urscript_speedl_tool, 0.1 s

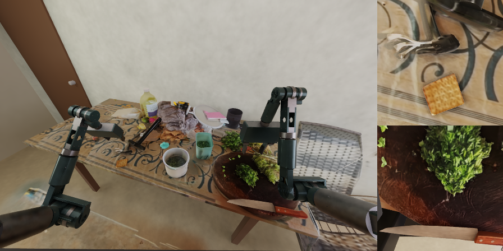R 312 446 426, 0 100 1, 100 0 -2, 74. L -407 494 554, 3 88 47, 100 0 -7, 80. Base. Camera 673, 1 58 81, 100 -2 0

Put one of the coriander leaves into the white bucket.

speedl(in_tool([0.000, 0.000, 0.000, 0.00, 0.00, 0.00]), a=5) # right
rq_move(23) # right
speedl(in_tool([0.000, 0.000, 0.000, 0.00, 0.00, 0.00]), a=5) # left
rq_move(0) # left
set_base([0.051, -0.002, 0.05])
